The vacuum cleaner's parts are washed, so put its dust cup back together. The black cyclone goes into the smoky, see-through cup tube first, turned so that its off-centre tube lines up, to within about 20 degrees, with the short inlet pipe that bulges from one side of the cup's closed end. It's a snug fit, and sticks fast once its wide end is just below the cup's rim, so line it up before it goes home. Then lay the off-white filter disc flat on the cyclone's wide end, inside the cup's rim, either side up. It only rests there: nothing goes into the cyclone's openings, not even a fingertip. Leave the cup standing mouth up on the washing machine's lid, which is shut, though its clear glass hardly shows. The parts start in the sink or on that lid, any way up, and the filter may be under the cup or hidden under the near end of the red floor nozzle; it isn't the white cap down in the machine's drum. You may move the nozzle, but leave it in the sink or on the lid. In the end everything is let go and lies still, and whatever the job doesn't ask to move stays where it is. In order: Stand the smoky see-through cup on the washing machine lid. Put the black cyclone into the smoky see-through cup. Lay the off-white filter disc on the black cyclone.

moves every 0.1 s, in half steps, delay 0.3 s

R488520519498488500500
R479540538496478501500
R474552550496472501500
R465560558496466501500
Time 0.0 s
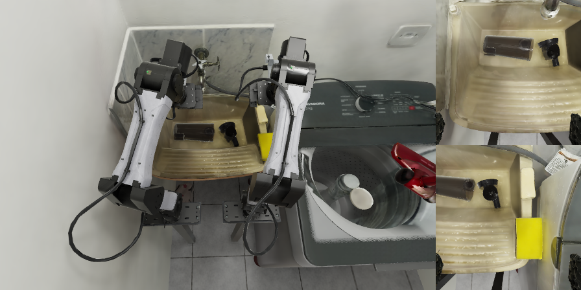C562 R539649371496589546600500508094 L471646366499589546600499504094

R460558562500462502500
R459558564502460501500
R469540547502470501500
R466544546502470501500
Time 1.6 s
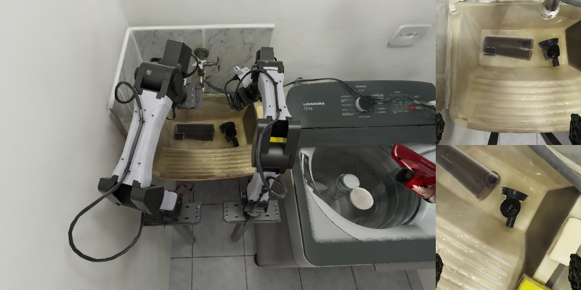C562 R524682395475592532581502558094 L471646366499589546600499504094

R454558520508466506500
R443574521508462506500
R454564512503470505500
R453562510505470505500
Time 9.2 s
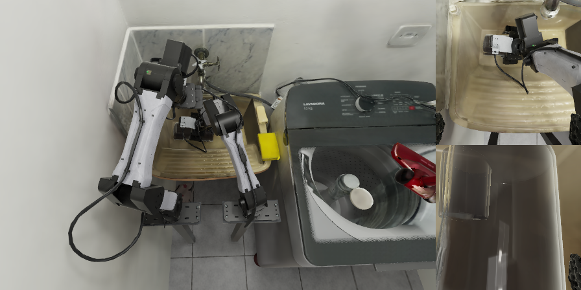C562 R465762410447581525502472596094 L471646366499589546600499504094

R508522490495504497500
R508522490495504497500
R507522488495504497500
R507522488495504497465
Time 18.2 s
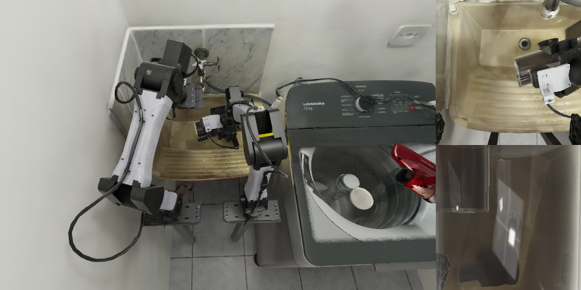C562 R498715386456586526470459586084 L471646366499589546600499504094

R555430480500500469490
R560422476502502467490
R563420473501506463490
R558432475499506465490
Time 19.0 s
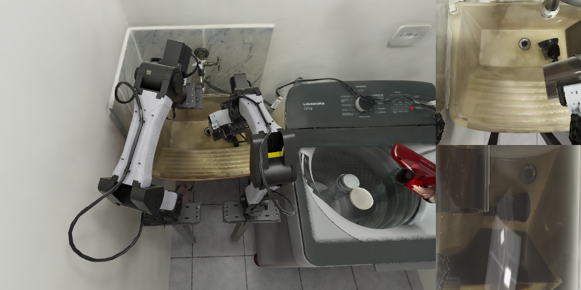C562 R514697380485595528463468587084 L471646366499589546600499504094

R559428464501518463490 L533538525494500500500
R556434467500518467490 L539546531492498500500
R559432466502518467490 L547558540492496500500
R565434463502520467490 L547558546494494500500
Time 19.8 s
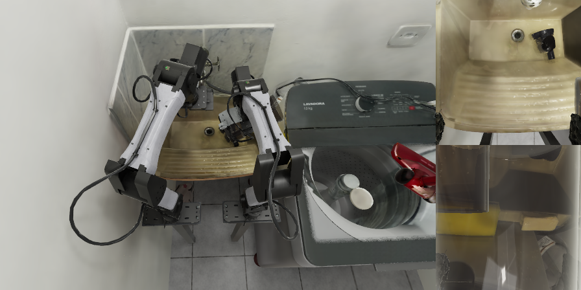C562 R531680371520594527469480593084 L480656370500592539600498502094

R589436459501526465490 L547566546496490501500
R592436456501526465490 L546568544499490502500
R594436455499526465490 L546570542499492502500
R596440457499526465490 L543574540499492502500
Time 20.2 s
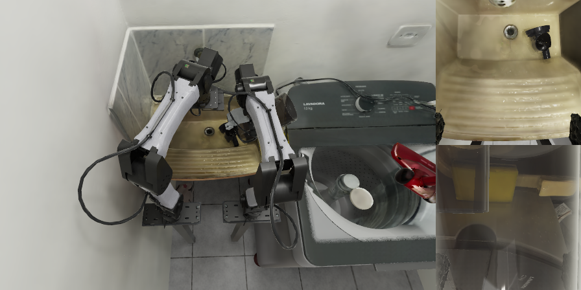C562 R541673366536590525476483596084 L488666375500594534600498504094

R597444459497526466490 L541576541499490502500
R595446459497524466490 L541576541499490502500
R595450461495524464490 L541578539499490502495
R597452461493522465490 L539582538499490502495
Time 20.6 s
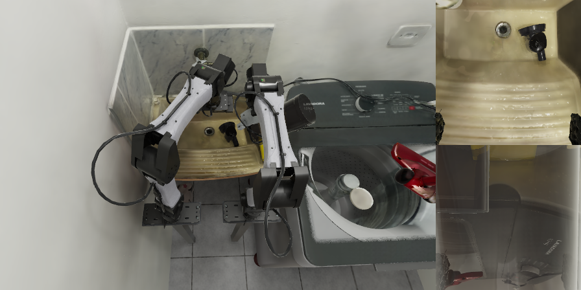C562 R554667360551584518488486598084 L495677380500595531600499506094

R595456461491522465490 L534582535499490502500
R596462463491520465490 L533584533499490502500
R595468467491520465490 L531588533499490502500
R593474470489520466490 L531588531499490502500
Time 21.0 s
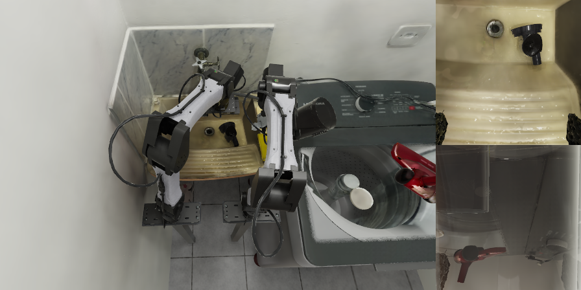C562 R568663354563577508503488599084 L502688385499596528600499509090

R594482472487520464490 L530592527499490504500
R596486473485522465490 L527592526501490504500
R595490476485522467490 L527592524501490504500
R595496478483522467490 L522594523500490502500
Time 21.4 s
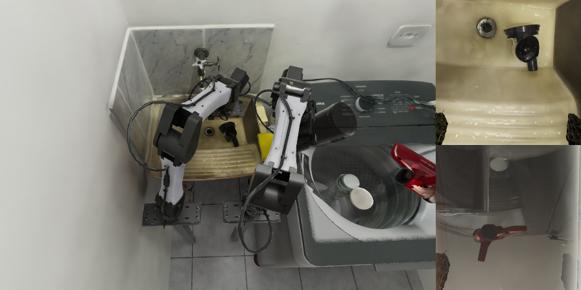C562 R581660348572570496515490598084 L507701390498597526599498512090

R594504480481522468490 L521596524500490502500
R590508481481522468490 L520594522500490502500
R586510482481524466490 L520598520502492501500
R582512483483524465490 L519598518502492501500
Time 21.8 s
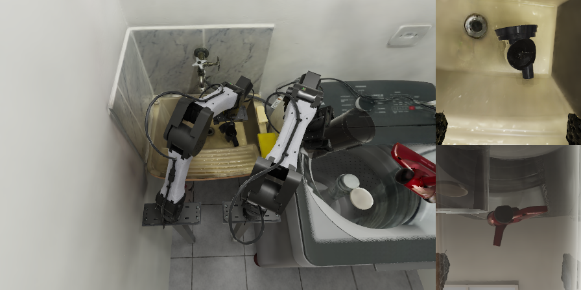C562 R593661342578561484528490596084 L512714393498597525599498516090

R577514485483524467490 L515592517502492501500
R559506489487518472490 L509570512503492503500
R538492496488512478490 L507560511503494503500
R523484500489506482490 L505552511503494503500
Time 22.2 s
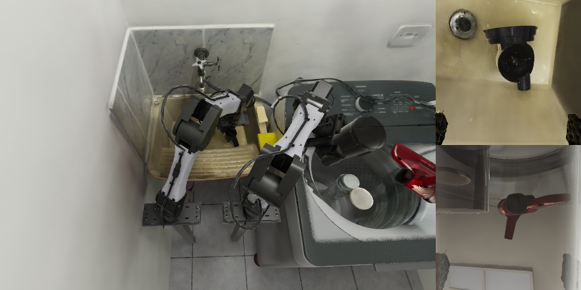C562 R605666338581551471538492592084 L515727396498597524598497519090

R516486498488504486490 L502554510503496503500
R514490498489504490490 L500552508501496504500
R512492497487504491490 L500544506501496504500
R510494498488502495490 L500538506501496504500
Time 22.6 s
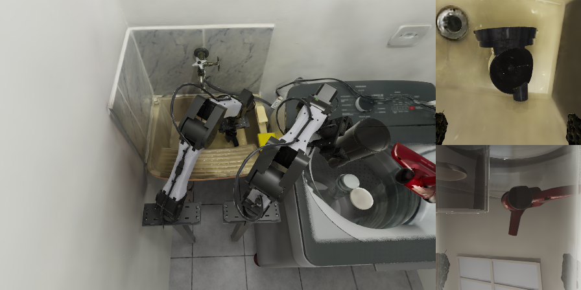C562 R609667337583545466542490590084 L517735398499597525598496521090

R507494496493502496490 L498534507501496504500
R503494497 L498532507501496504500
R503498497 L498532507503496503500
L498530509503496503500
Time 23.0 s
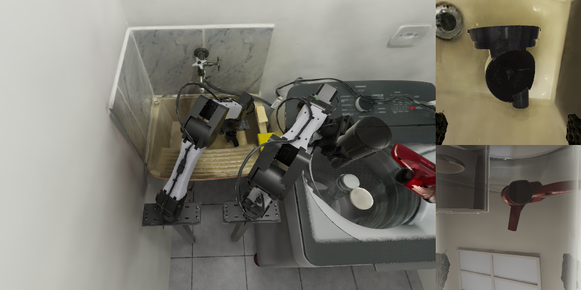C562 R610666338584541464543492590084 L517740399499597525598496522090

L498526507501496504500
L495522503501496504500
L494518501499496504500
L495514503
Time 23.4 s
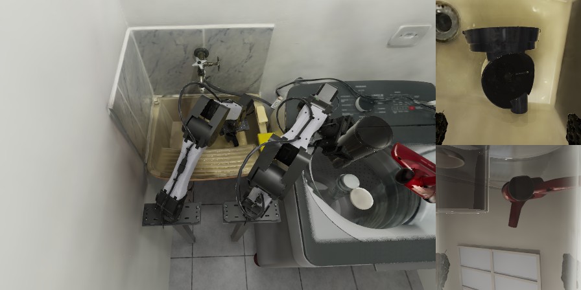C562 R611665337584539463543493590084 L518742399499597525597495522090

L495514503
L495514503
L495512503
L497504505
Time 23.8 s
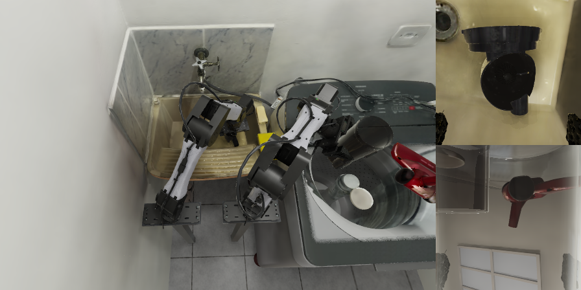C562 R611665337584539463543493590084 L518743399499597525597495523090

L499498504
L501496504
hold
hold
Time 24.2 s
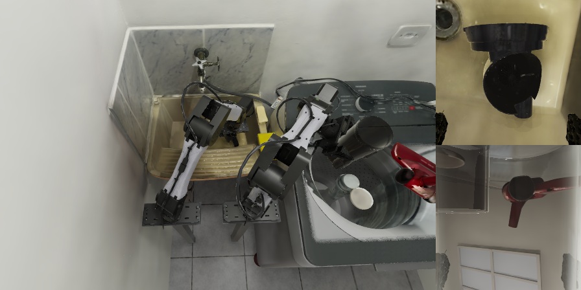C562 R611665337584539463543493590084 L517745399497597525597497524090

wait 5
L503520503499500504500
L507540511498500509500
R499514502 L503556514498500509500
R499526502 L498558509496500509500
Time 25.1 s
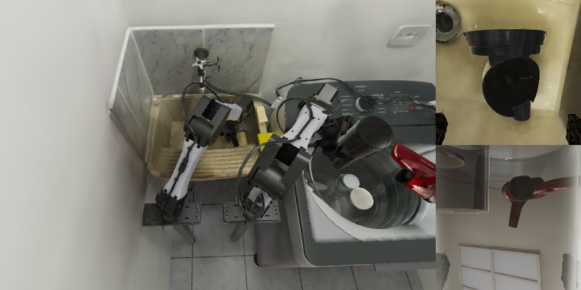C562 R611665337584539463543493590084 L517745400497597526597497524090

R499524502 L494536501497500505500
R499524504 L496526509
R500518506 L497522511
R500520506 L497526513
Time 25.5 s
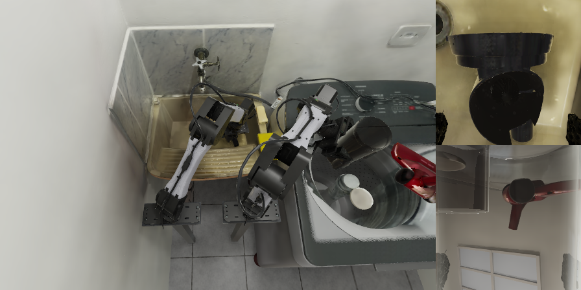C562 R611667337584540462543494590084 L518754402493597524597501524090

R499516504 L497522511
R500512506 L499518513
R500508506 L500512516
R500510506 L501512518506500499500
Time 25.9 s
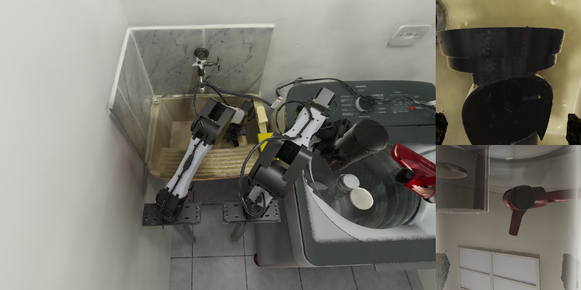C562 R611671337583540462543495590084 L518758402492597522597502524090

R499512504 L498516517
R497512505 L496518517
R497510505 L496516516
R497508505 L496510516
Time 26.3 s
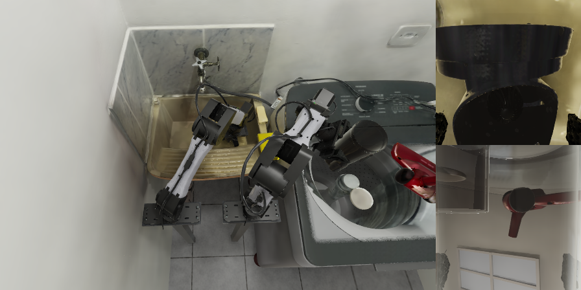C562 R611672337584540462543494590084 L518760402492597523597503524090

R497506503 L496504516
R497504503 L496500516
R497504503 L495498514
R497504503 L495500512
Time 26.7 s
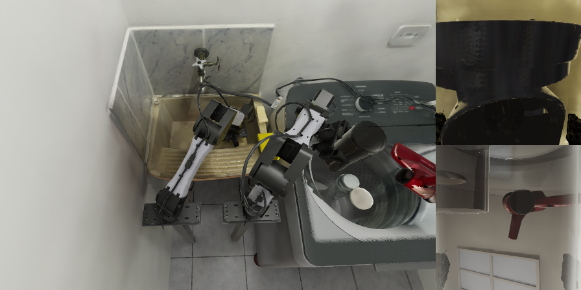C562 R611673337584540462543494590084 L518763402492597522597503524090

R499504502 L493500512
R498504500 L494500510
R498504500 L496500507
R498504500 L497502503
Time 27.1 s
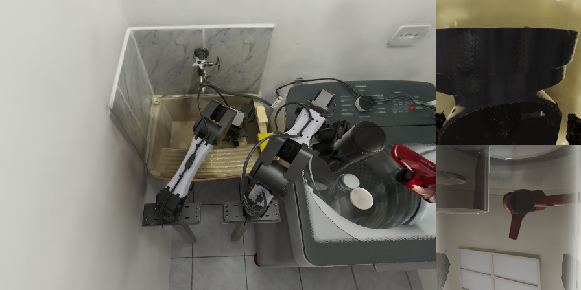C562 R611673337584540462544493590084 L518763403492597523597502524090

R498504500
R498504500
R498504500
R498504500
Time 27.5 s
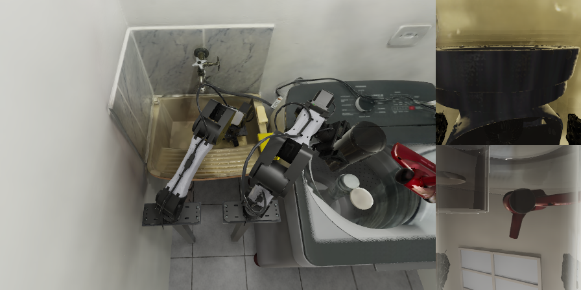C562 R611673337584539462544493590084 L517762404492597525597501525090

R498504500
R498504500
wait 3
R498504500
R498504500500500502514 L500500498500500500460
R498504500500500502510 L500500498500500500460
R498504500500498502509 L500500498500500500460
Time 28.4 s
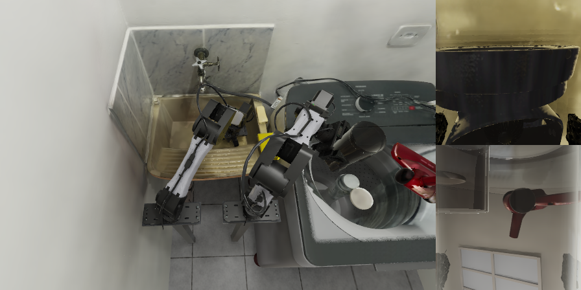C562 R611673337584539462544493590084 L517763404492597525597502524090

R502494500 L500500498500500500467
R502488500 L500500498500500500467
R504486501 L500500498500500500467
R504486501
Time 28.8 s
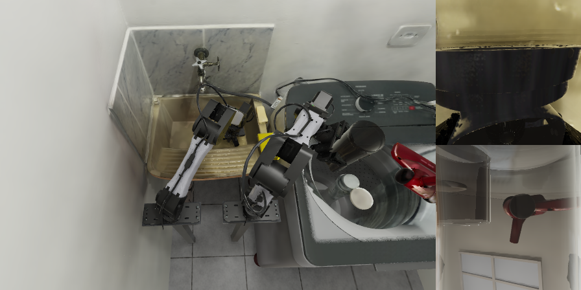C562 R610675337583541463544492590093 L517763404492597525597502524064

R504486501
R504486499
R504486499
R502488500
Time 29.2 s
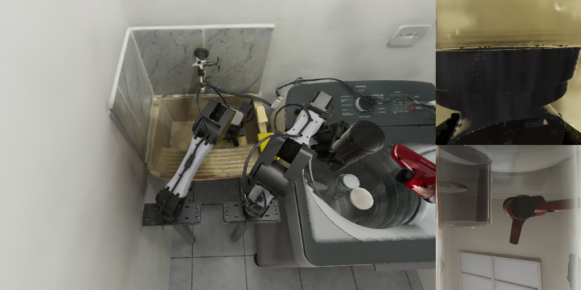C562 R610675337583541463544493590093 L517763404492597525597502524064

R502488500
R502490500
R502490500
R502492500
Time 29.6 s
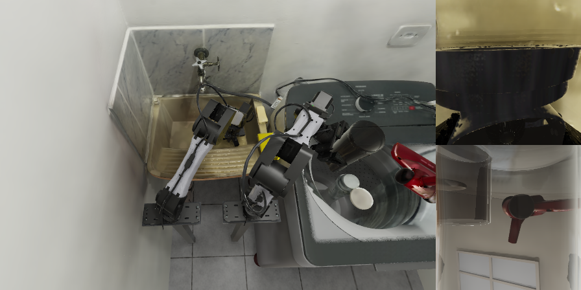C562 R611675337583541463543494590093 L517763404492597525597502524064

R500492502
R500494502
hold
hold
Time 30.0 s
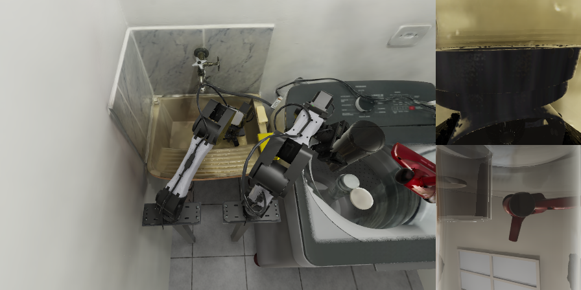C562 R611674337584540463543494590093 L517763404492597525597502524064

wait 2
R494500500 L499476494500500498490
R487500499500496500500 L496450493501498496490
R470494506500488500500 L494430491502500493490
R455492509498482499500 L497408497504500491490
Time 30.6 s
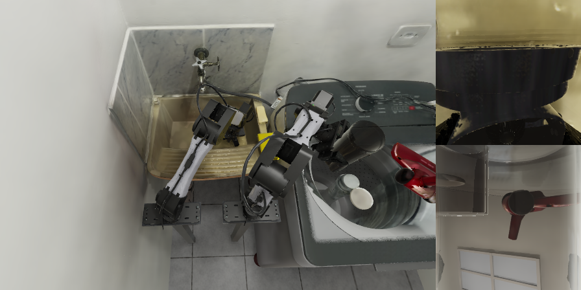C562 R611673338584540463543493590093 L517763404492597525597501524064

R438498510494476501500 L513396501510510481490
R434506507488472503500 L527390508517520471490
R423508499486470503500 L535382508521528462490
R416506493486468503500 L545374513528532456490
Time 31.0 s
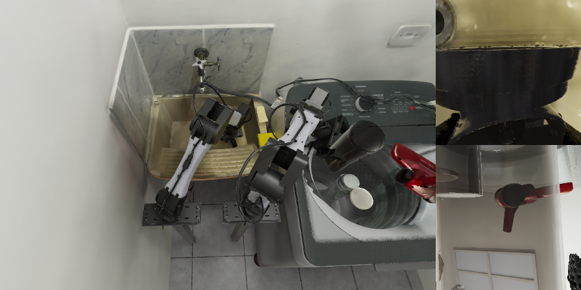C562 R607669340588538470537487592093 L514759401492597525597501525064

R439512487485478504500 L547392523525526463490
R461522483491490513500 L551384528527528462490
R477534483497500521500 L553376530529530462490
R482536488500502523500 L543384524526526464490
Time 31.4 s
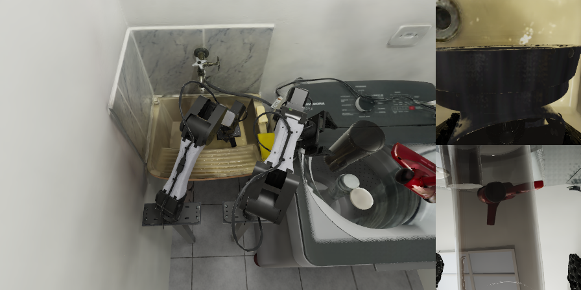C562 R596665343592536485522484596093 L513750397503596527598492517064

R483534496510506531500 L544372528530528463490
R482534503519510534500 L547364529533530461490
R485534504517510533500 L543378524528528464490
R480546503516512539500 L547368523531532461490
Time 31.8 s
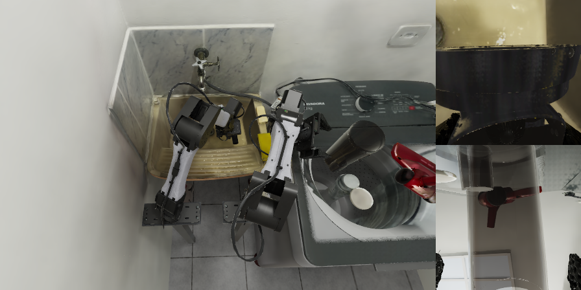C562 R592665341591540489518485597093 L515741396518593533598480505064

R476552502518514545500 L551360522535534458490
R478546504514512538500 L546380517530530465490
R472546505516516539500 L551374514534532462490
R467548506518518545500 L558370510537536460490
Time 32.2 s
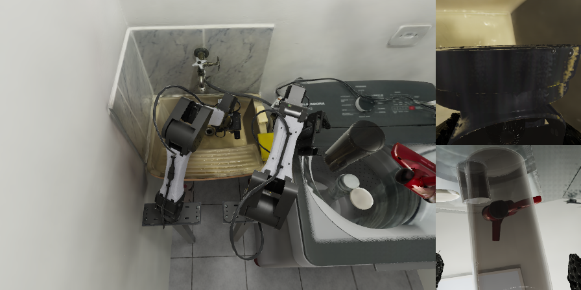C562 R590666343585552492524475594093 L518729398534586538594467492064

R461546510521522550500 L561368497540540455490
R457546511524524554500 L567362495543544452490
R451548510525524556500 L570364492545546449490
R447548511523524556500 L571368488545546449490
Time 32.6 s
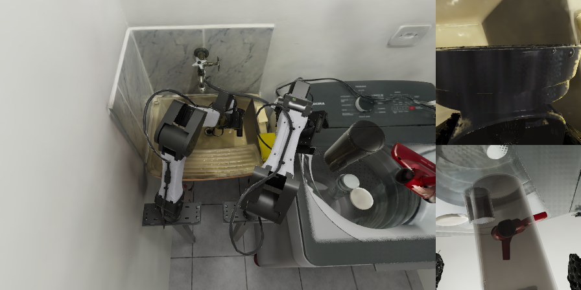C562 R587668344576565494534468589093 L521721396548578539588457478064

R442546515523526556500 L567376479547548449490
R440542517523526558500 L565378473549548448490
R438540518521528559500 L563380465551548450490
R437536518522528561500 L562380461553548449490
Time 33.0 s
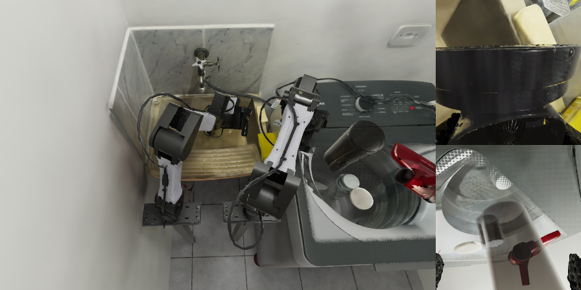C562 R583669346564577497547464580093 L526714393564567538577448463064

R433534521522528561500 L558380454555550449490
R432530524522528561500 L558382446555550449490
R430526526522528561500 L553388435556550451490
R431524528522528562500 L550396427556552451490
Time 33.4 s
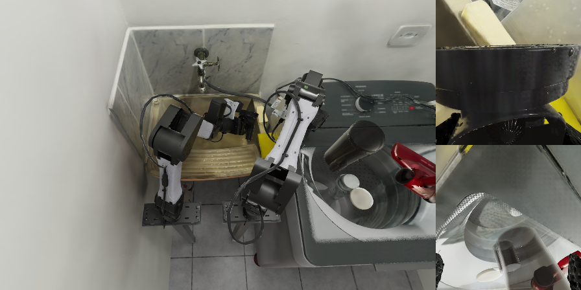C562 R577671350544590504565465568093 L532710387581549532558441444064

R431520528520530563500 L547404416554552453490
R431516530520528563500 L541412411553552456490
R430512532520528563500 L532424432541542465490
R430510532521528565500 L524432457532532473490
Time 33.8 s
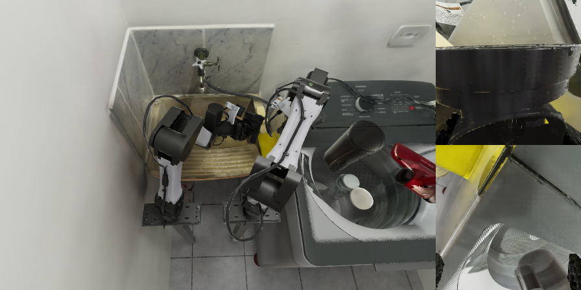C562 R570671354526596513578471555093 L536702379593528524536444426064

R430506534521528565500 L518442475524522479490
R433502538521528565500 L515454480517518485490
R435496537521528565500 L514464482512514489490
R442494538518526563500 L512468482510514491490
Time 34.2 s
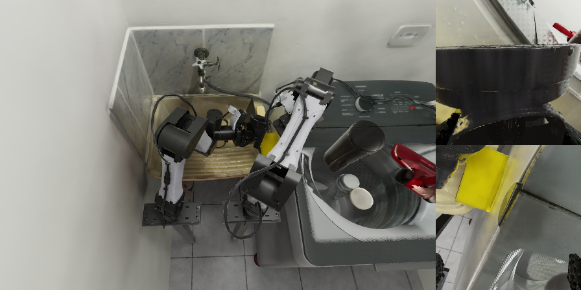C562 R564671357508597523589483542093 L540697372598514514519452414064

R450496531514520554500 L511472487508512492490
R454496530513518552500 L508478492507508494490
R457496527512516548500 L506484499505504497490
R461498526512516548500 L503488503
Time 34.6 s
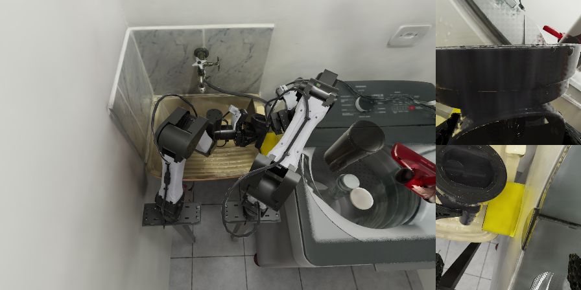C562 R558670361493595532595497531093 L540695370599511511515455412064

R465500523511514543500 L501490506
R467502525511514545500 L502492508
R467502525514516548500 L501494506
R467504523515516550500 L501496504
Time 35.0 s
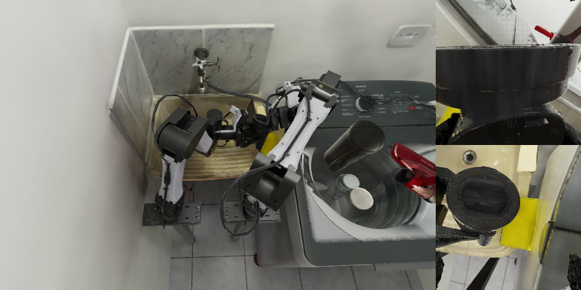C562 R554667363481590539597511523093 L541693368599508507510456411064

R470504520510512541500
R473500517510506531500
R477500514508502525500
R480502511506502523500
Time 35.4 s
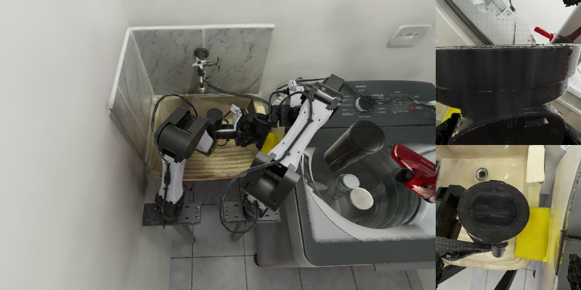C562 R552667365472585545596523516093 L542692369599508507510457410064

R482504509505502521500
R482504509505502519500
R483504506504500517500
R487500507503500514500
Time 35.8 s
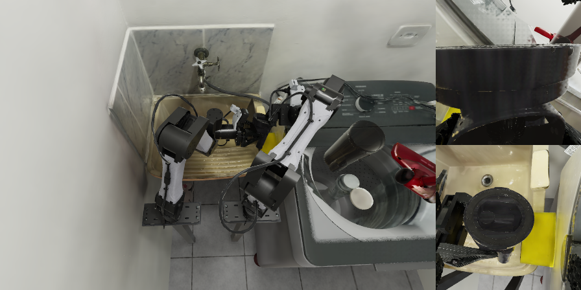C562 R551667366470583547595526515093 L542692369599508507510457410064

R491498506502500510500
R495500503
hold
hold
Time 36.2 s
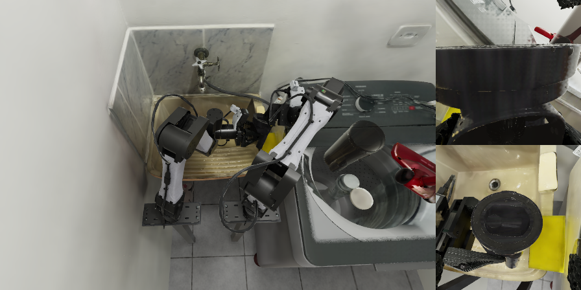C562 R550667367465580549594532514093 L542693369599508507510456411064

R502504500
R502504500
R502504500
R502504500
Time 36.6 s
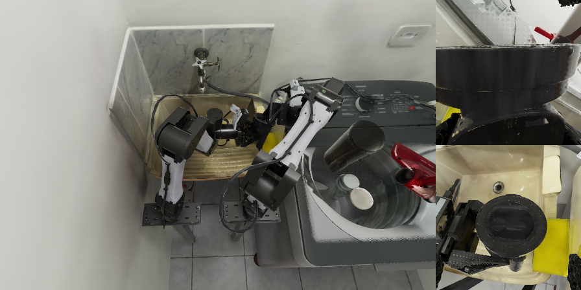C562 R549666367463579550593534515093 L542692369599508507510456411064

hold
hold
hold
hold
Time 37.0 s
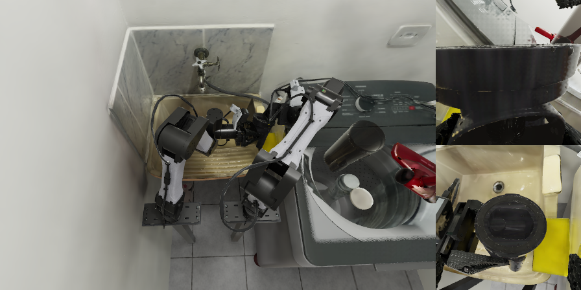C562 R549667367463579549593534515093 L542692369599508507510456411064

R496518509
R491536521499500502500
R485548531
R483546537
R490528532
R493522531505502497500
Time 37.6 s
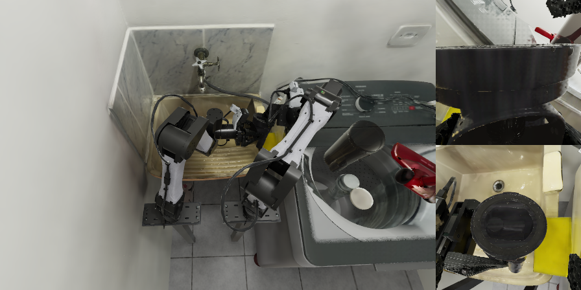C562 R548670368462579548592536514093 L542692369599508507510456411064

R495522528505502497500
R492526527
R495518522
R497514521
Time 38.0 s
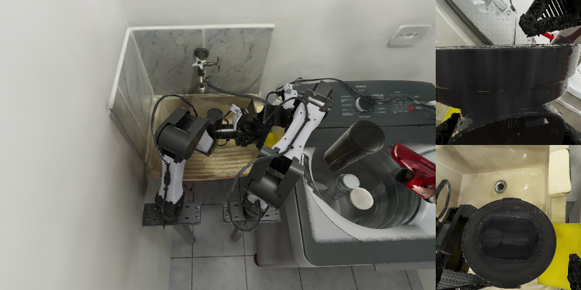C562 R546675371461579548592538514093 L542692369599508507510456411064

R497512519
R494516518
R494518516
R496518516
